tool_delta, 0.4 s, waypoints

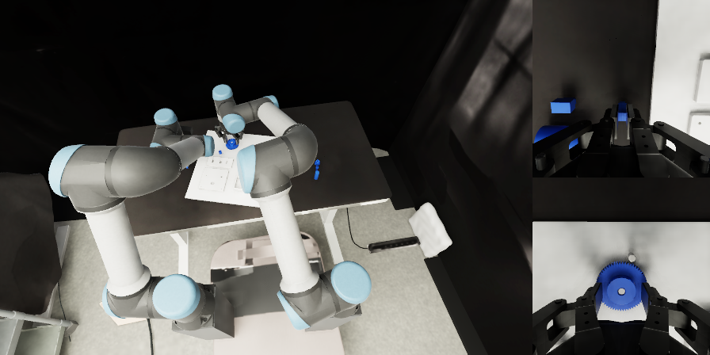R -188 1038 862, 0 100 -1, 99 0 -14, 44. L -387 1042 744, 0 100 0, 99 0 -14, 9. Camera 1076, -2 85 53, 100 2 0

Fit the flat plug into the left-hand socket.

R500501484500500500501 L500500500500500500491
